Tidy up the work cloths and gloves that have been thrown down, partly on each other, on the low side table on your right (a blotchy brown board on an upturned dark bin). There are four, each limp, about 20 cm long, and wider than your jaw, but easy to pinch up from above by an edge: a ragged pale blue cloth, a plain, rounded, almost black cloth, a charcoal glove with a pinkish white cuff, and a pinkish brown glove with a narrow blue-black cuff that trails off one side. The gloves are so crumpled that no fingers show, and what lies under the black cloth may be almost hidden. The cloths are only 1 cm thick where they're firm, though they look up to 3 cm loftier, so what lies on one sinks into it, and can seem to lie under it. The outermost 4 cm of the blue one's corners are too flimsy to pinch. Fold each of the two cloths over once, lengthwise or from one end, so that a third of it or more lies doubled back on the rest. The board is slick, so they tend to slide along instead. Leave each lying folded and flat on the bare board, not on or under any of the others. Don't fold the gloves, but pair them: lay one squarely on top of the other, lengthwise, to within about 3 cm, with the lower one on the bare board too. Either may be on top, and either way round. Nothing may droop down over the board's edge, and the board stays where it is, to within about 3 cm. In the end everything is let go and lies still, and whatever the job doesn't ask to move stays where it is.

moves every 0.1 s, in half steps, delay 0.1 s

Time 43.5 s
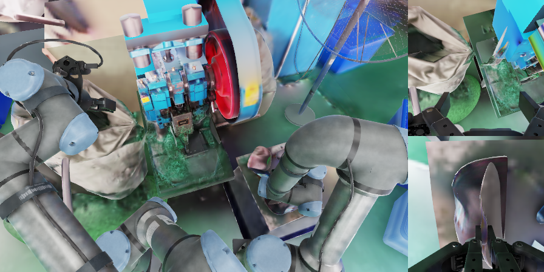C558 R595785344500600500467499594010 L413651369503588547600497499088

R508514480
R508514480
R506514481
R503510485
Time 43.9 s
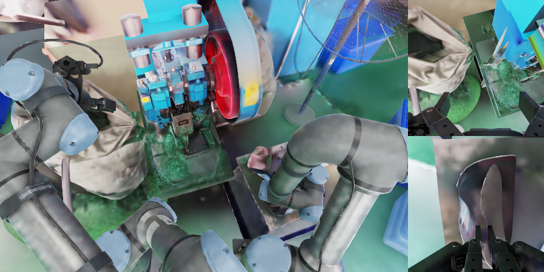C558 R597788340500600501467499594010 L413651369503588547600497499088

R502510487
R502510490
R503514489
R503512489
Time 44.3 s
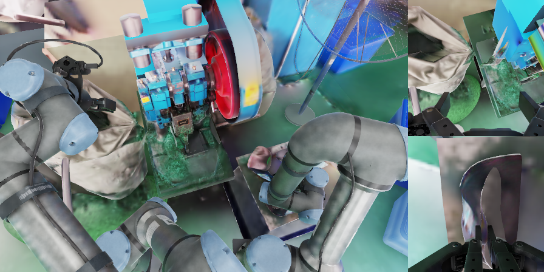C558 R597789339500600501467499594010 L413651369503588547600497499088

R503512489
R503510492
R503510492
R501506493
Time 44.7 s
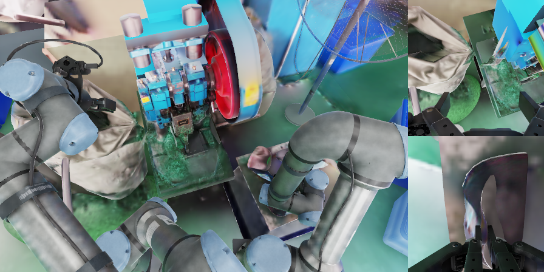C558 R598792337500600501467499594010 L413651369503588547600497499088

R502506495
R500506496
R500508496
R500506496
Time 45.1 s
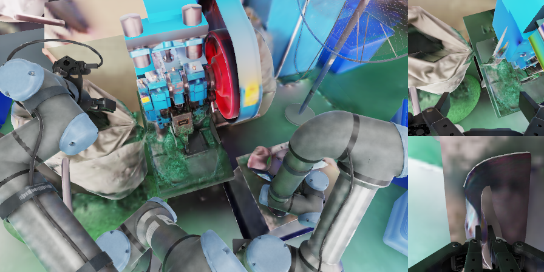C558 R598792337500600501467499594010 L413651369503588547600497499088

R500506496
R501506497
R501506497
R501506497
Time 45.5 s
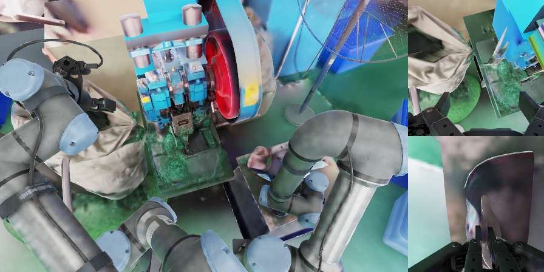C558 R598794336500600500467499594010 L413651369503588547600497499088

R501506497
R500506496
R501506497
R501506497
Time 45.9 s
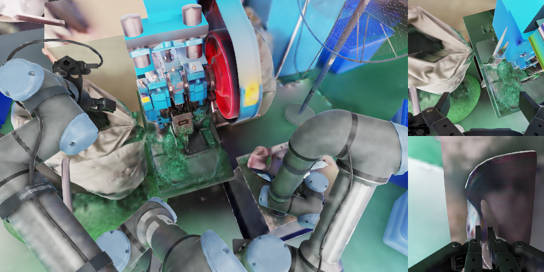C558 R598794336500600501467499594010 L413651369503588547600497499088

R503506496
R501506497
R501504497
hold
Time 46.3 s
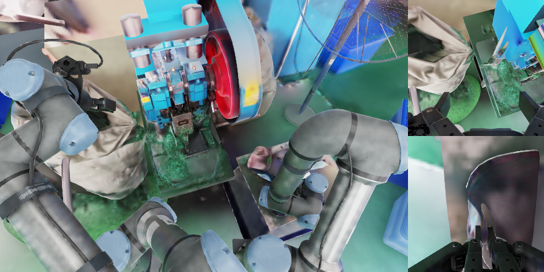C558 R598795336500600501467499594010 L413651369503588547600497499088

hold
hold
R499498498500500500535
R499494498500500500535
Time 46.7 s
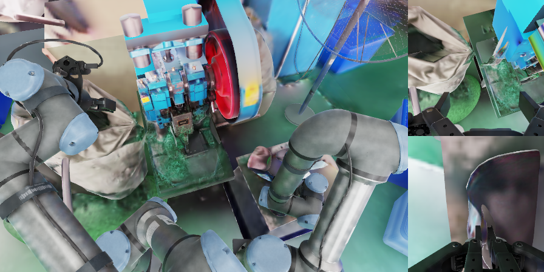C558 R598795336500600501467499594010 L413651369503588547600497499088

R501482497500500500535
R501472502500500500523
R505440522500488500510
R506414542500474500500
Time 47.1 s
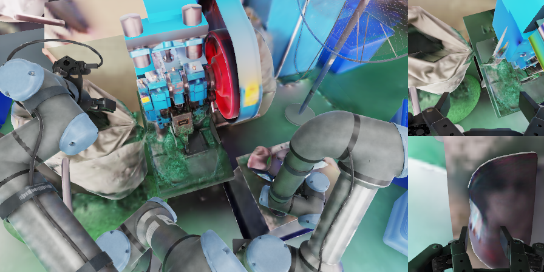C558 R598792335499600500466500594044 L413651369503588547600497499088

R510402576502464499500
R512414593500464500500
R514424605500466500500
R515426607500466500500
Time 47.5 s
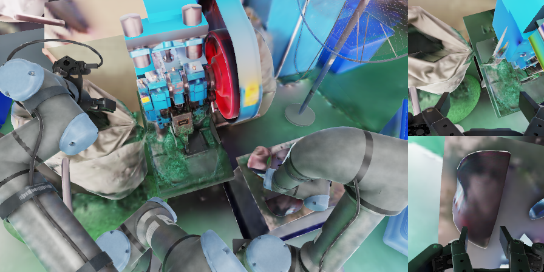C558 R600774351499600499445500584044 L413651369503588547600497499088

R513428608502464499500
R513428608502464499500
R513428608500464500500
R515428607500466500500
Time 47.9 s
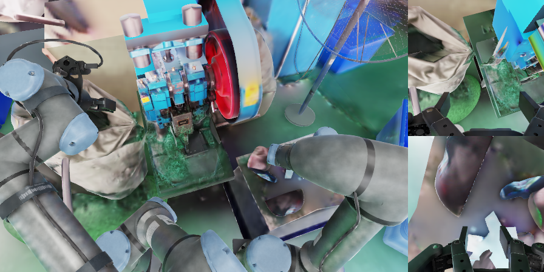C558 R602763369499600500430500571044 L413651369503588547600497499088

R513428608500466500500
R512430606500466500500
R507456566500478500500
R505484527500490500500
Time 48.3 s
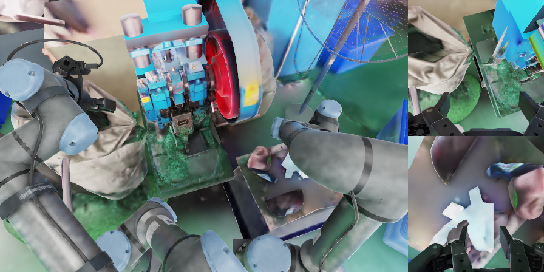C558 R605750388499600500416500555044 L413651369503588547600497499088

hold
hold
hold
hold
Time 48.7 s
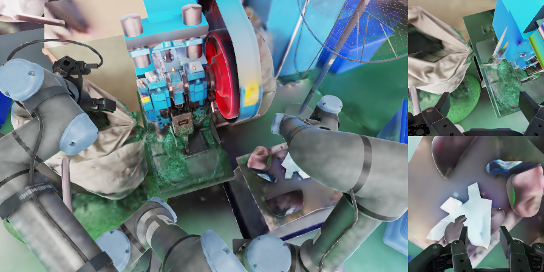C558 R605749389499600499415500553044 L413651369503588547600497499088

R502516512
R508564541
R514628571
R518682587
R515704578500502500500
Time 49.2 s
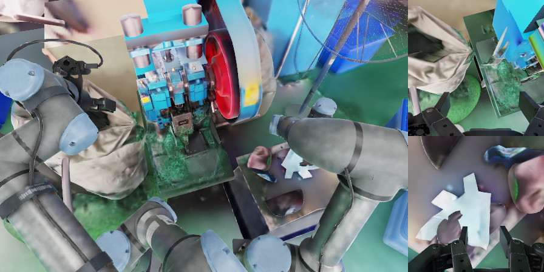C558 R608768400499600500415500553044 L413651369503588547600497499088

R509690556
R502634530
R499564512
R499516503
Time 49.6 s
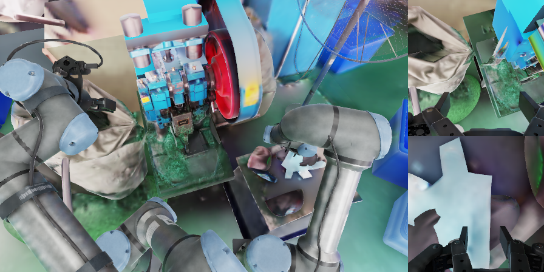C558 R609795408499600500415500553044 L413651369503588547600497499088

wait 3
R497502499
R497504499
R497506499
R499506498
R499506498
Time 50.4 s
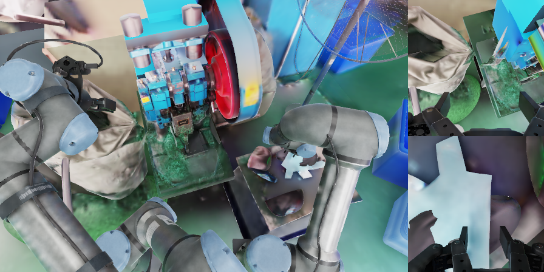C558 R609796408499600500415500553044 L413651369503588547600497499088

R500506500
R499506498
R498506501
R498506501
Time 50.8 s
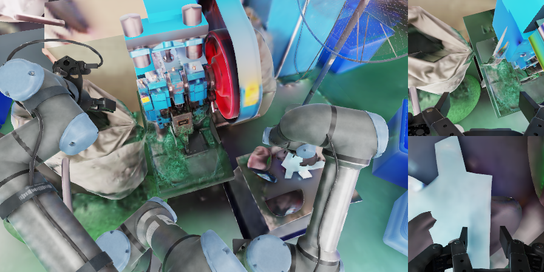C558 R609797408499600500415500553044 L413651369503588547600497499088

R498506501
R500504500
R500504500
R500506500
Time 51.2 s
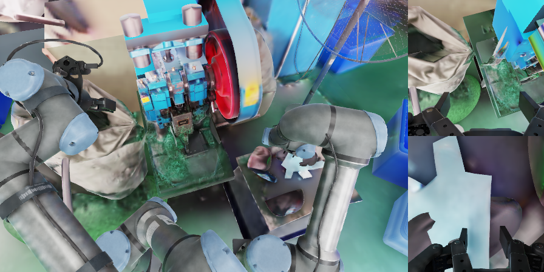C558 R608798408499600500415500553044 L413651369503588547600497499088

R500506500
R500504500
R500504500
R500506500
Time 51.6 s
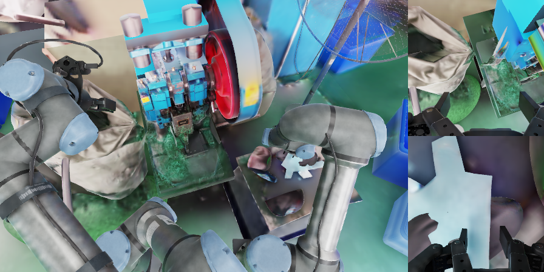C558 R608798408499600500415500553044 L413651369503588547600497499088

R500500500
R500500500
R500496500
hold
R500498500500500500460
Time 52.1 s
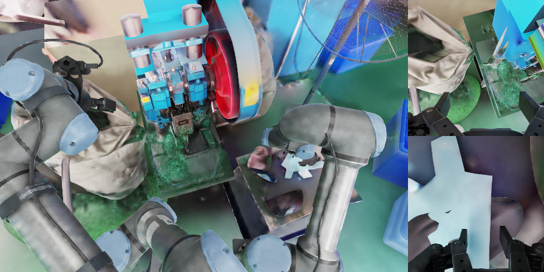C558 R608799408499600500415500553044 L413651369503588547600497499088

R500498500500500500460
R500498500500500500460
R500498500500500500473
R501502497500500500485
